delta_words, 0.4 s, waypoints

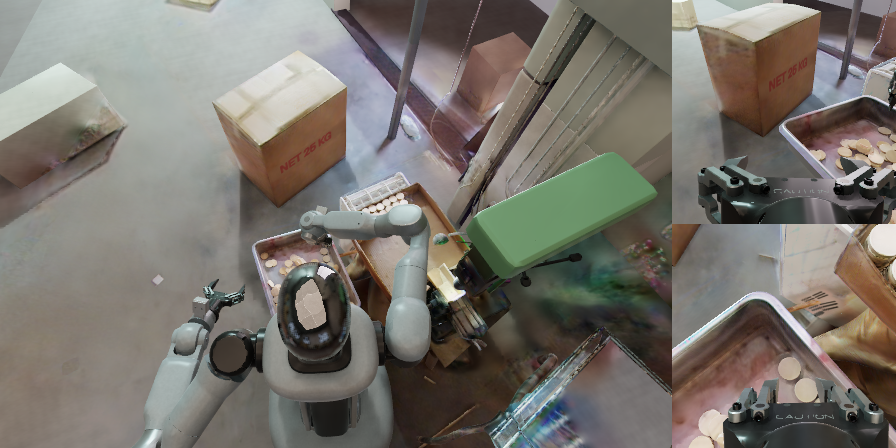R -63 1405 633, 9 98 16, 95 -3 -32, 42. L -388 1260 424, 16 58 80, 98 0 -19, 101. Camera 2044, -1 89 46, 100 1 0

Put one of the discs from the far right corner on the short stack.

R left 19 down 32 near 6 tipnear 2 cw 16 tipleft 1 close 1
